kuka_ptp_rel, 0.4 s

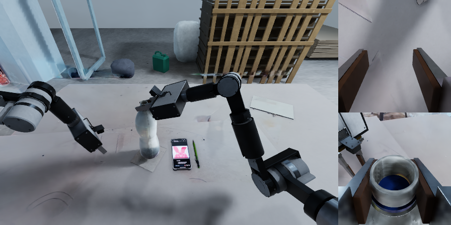R joints 155 -103 -111 -80 52 84 -19, 579 95 282, 28 86 -43, 95 -31 0, 25. L joints -25 58 22 -121 -95 60 -36, 526 261 121, 17 -20 -96, -77 -64 0, 37. Torso joints 496. Base. Head 0 39. Camera 128 0 621, 77 0 -63, 0 -100 0

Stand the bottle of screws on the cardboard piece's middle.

R: PTP_REL {A1 -0.52, A2 0.13, A3 -0.20, A4 -0.08, A5 0.00, A6 -0.35, A7 -0.31}
R: GRIP(0.0)
L: GRIP(36.3)
